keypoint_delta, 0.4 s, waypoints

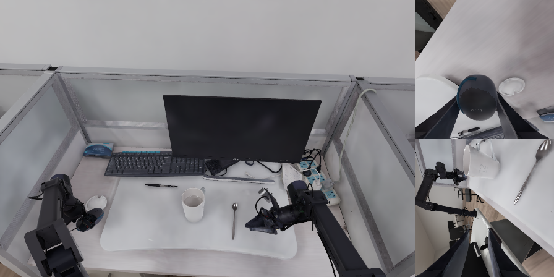R 140 795 395, -86 51 -3, 50 85 14, 34. L -452 917 479, 8 99 10, -77 0 63, 60. Camera 1009, 0 71 71, 100 0 0

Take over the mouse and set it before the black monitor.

R441497481509526517524517547 L536467489548497489465501525
